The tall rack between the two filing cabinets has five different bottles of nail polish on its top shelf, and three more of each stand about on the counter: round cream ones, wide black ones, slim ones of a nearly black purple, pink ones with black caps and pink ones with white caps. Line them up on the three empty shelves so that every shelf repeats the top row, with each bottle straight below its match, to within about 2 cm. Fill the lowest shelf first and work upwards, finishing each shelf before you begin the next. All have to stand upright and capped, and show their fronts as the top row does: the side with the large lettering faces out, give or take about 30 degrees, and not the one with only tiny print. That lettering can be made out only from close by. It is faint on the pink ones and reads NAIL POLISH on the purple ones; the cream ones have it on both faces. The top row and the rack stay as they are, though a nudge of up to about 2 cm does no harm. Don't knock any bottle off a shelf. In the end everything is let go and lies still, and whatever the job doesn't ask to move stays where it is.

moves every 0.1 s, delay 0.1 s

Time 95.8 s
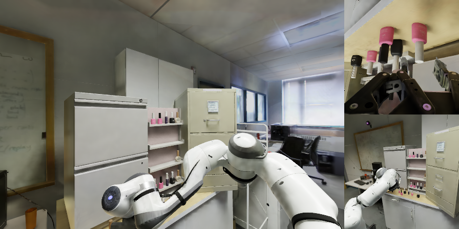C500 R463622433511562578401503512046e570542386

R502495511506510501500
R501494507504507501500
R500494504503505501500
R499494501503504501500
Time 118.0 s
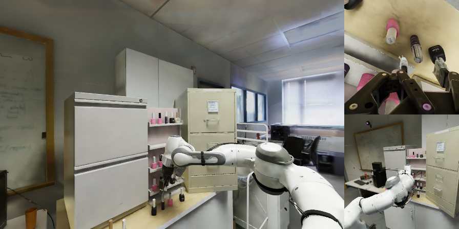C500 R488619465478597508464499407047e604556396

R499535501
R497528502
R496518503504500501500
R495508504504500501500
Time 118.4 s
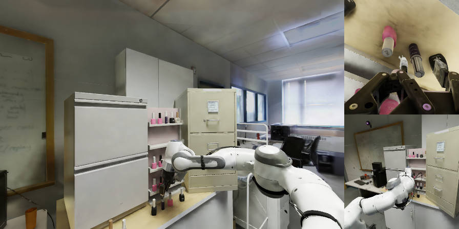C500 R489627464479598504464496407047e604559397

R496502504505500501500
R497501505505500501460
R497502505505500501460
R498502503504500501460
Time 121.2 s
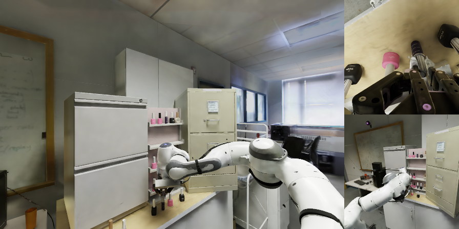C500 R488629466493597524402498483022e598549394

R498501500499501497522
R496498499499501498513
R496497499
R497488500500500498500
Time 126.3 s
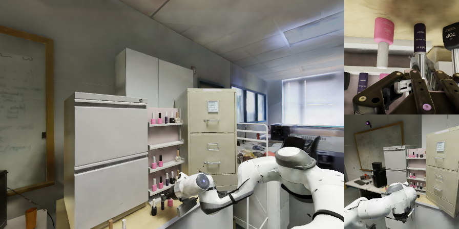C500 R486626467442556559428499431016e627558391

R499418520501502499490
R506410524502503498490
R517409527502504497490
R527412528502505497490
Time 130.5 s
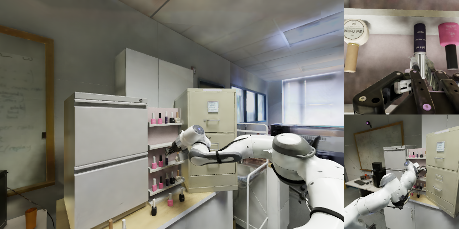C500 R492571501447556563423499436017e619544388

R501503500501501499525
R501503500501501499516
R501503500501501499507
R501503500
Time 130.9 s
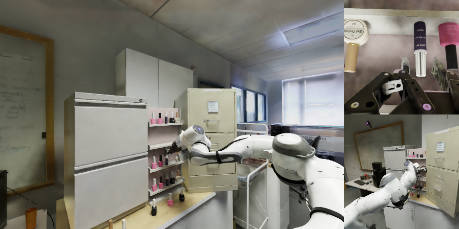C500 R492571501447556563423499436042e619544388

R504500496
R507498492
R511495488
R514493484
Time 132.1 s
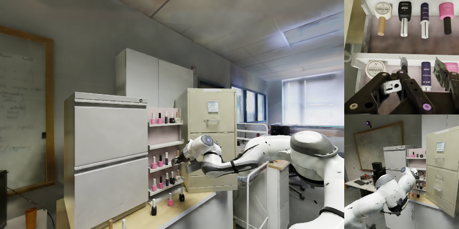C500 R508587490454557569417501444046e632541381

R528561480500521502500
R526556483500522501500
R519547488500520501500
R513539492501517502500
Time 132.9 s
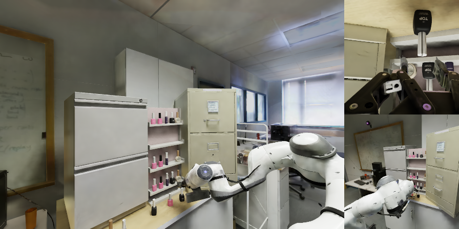C500 R521618485478557579404502472046e634543381

R491498501501501503500
R491497500
R491497500
R491497500
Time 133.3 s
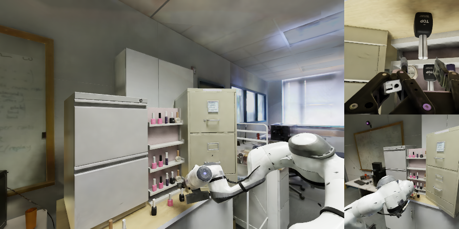C500 R521619485479557579404501473046e634543381

R491497500
R493498500
R496498501
R499499502
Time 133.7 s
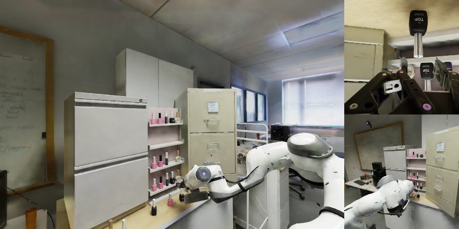C500 R519619484478556580404500473046e633543382

hold
hold
hold
hold
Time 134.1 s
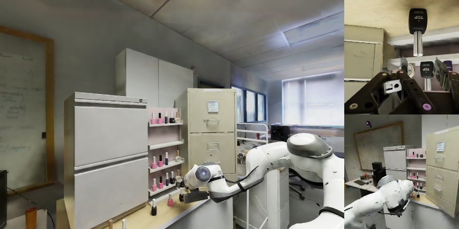C500 R519618485478556580404499474046e633543382

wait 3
R500510503
R499520506
R498529509
R495534511
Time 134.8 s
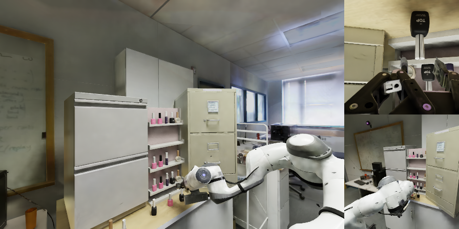C500 R520621486478556580404500473046e633545383

R494526509
R494515506
R495505503
R496500502
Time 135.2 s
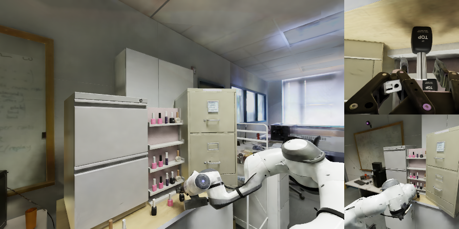C500 R519629488478556580404500473046e631550386

R498498501500501500460
R498499501500500500460
R499500500500500500460
R500500500500501500467
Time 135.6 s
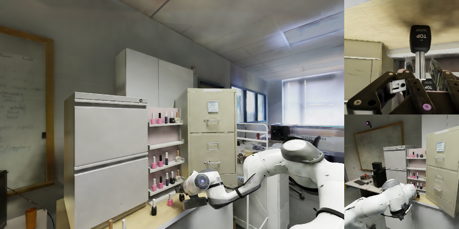C500 R518629488478556580404500473028e631550386

R501501499500501500477
R501501499500500500485
R500490499500500499485
R500479500500500499485
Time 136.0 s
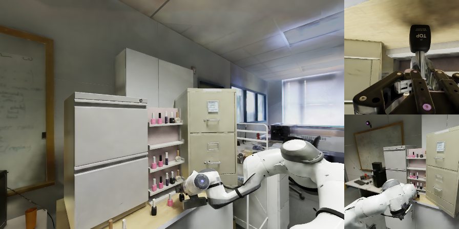C500 R518629488478556580404499474015e631550386

R499456502
R498436504500499499490
R498418508500495498490
R499410509501492497490
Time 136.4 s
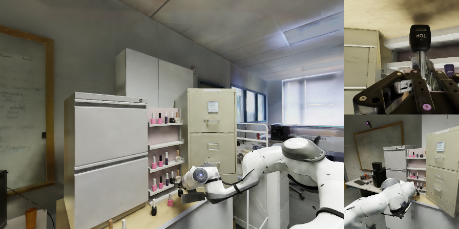C500 R516619490477556580403497474015e630547385

R499409511501488497490
R498410512501485498490
R497417513501483498490
R496423514501482498490
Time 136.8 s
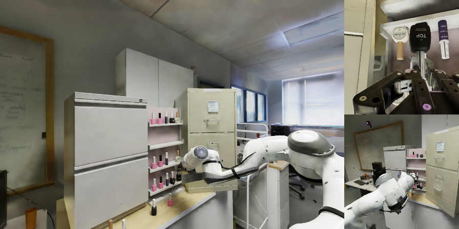C500 R513594493471556577406498465015e631540381

R496435515501483499490
R496444515501484499490
R495455516501485500490
R493463517501485500490
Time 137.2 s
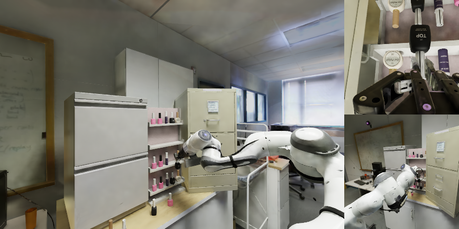C500 R511576497461557572412500453015e630538380

R489474520501485501490
R486483522501485502490
R485492523501487503490
R486497524501490503490
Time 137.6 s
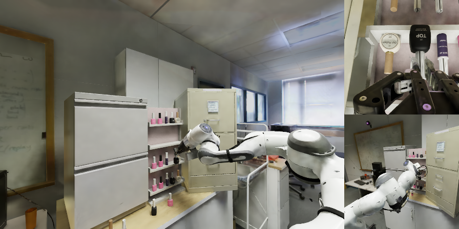C500 R508570500455558568418501443015e628540383

R488500523501492503490
R490501523501494503490
R492500521502495503490
R494499520502496502490
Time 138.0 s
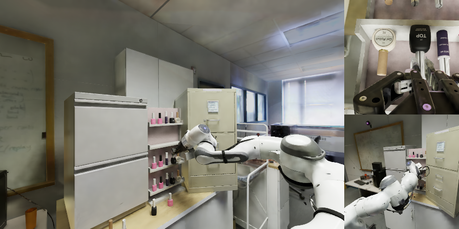C500 R503572505451558565421500439015e625546387

R498497516502497502490
R501495513502497502490
R504493511502497502490
R506493509502497502490
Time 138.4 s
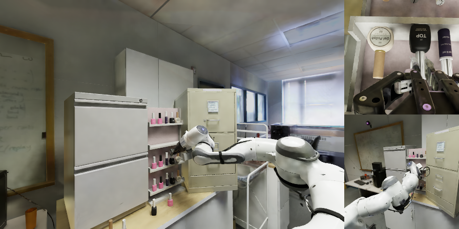C500 R501573507450558564421500438015e622548389

R506493508502498502490
R505494508502498502490
R505496506
R504498504
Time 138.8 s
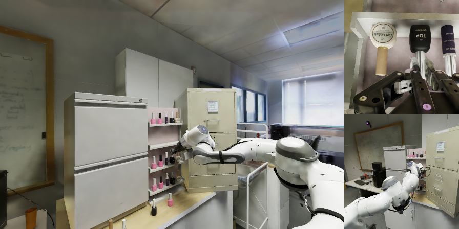C500 R502572509449556565422500438015e622549389

R503499501
hold
hold
hold
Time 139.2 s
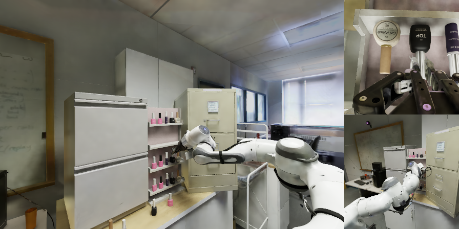C500 R502571510447556564422500437015e622549390

hold
hold
hold
hold
R500500498
R500500498
R500500498
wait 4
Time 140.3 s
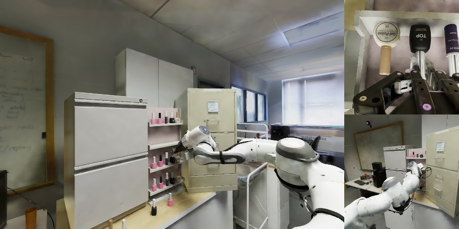C500 R502571509447556564423500437015e623549389

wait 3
R500504500
R500508500
R500508500
R501509501
R501507502500500500523
R501506503500500500523
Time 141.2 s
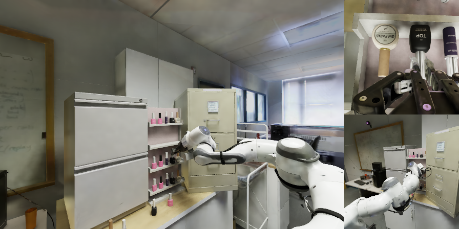C500 R502573509447556564423500436015e623549389

R500504503500500500523
R500504502500500500514
R499504502500500500505
R499504502
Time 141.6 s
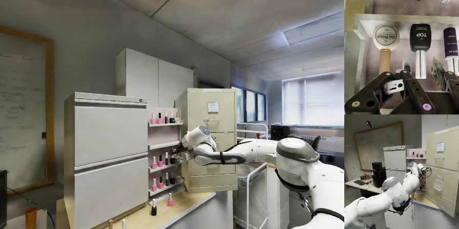C500 R503573509447556564423500436038e623549389

R503503498
R506501495
R510499490
R513497486
R516499477500501500500
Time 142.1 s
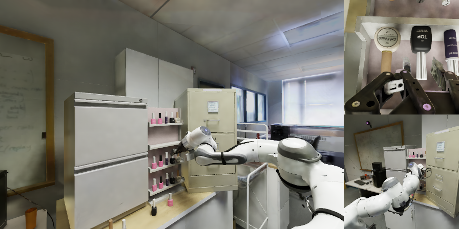C500 R504573508447556564423500436038e625549388

R517501469500503500500
R512517460500507500500
R507532453501510499500
R499549448501513499508
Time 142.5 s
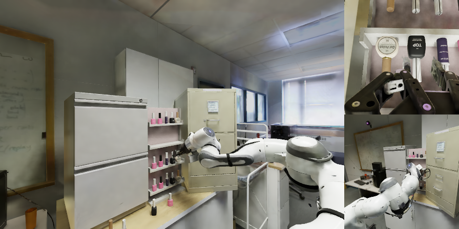C500 R507575501448556565422499438038e631547385

R494559447500515499508
R492564449500517499505
R492563452501518499500
R491558458502518499500
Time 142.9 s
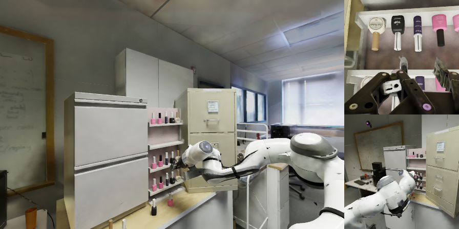C500 R505594485457557570415499448047e632543382

R489554462503518500500
R487546472503515500500
R486539481504512501500
R488526493504508501500
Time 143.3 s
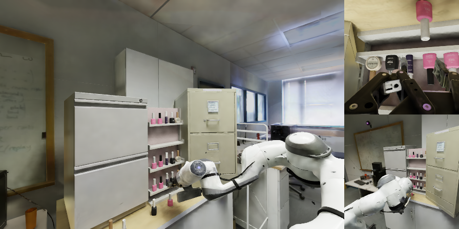C500 R503614473469559574408500461047e629543383

R490517501504506502500
R492505505504504502500
R492498506504503502500
R491493505504502502500
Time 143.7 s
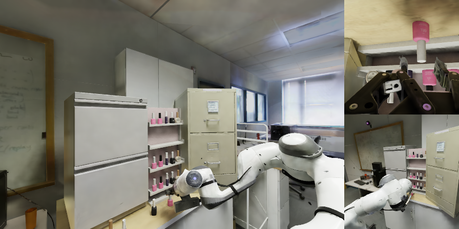C500 R502622471473559576406501466047e626544385

R490491504504501502500
R489491504504501502500
R489491504503501502500
R490492503503501502500
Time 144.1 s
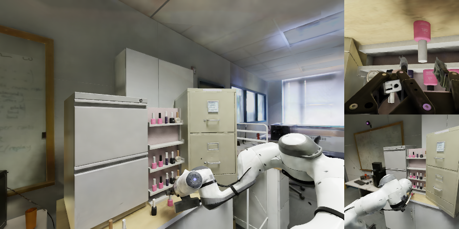C500 R502622471473558577406501466047e626544386

R492494503
R495496502
R498498501
hold
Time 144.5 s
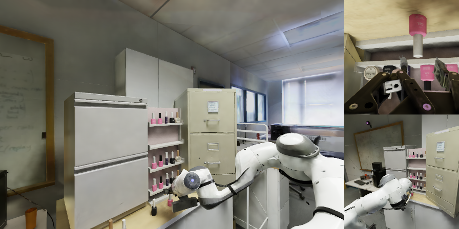C500 R500620472473556578406501467047e624544386

hold
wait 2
R500510503
R499519506
R498528509
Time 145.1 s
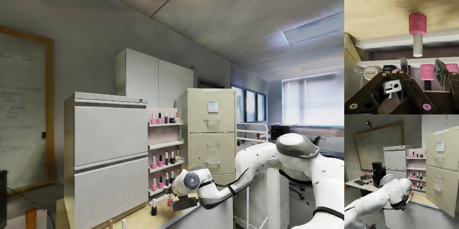C500 R500621472473556579406500467047e624545387

R496535511
R494527508
R494518505
R495508503
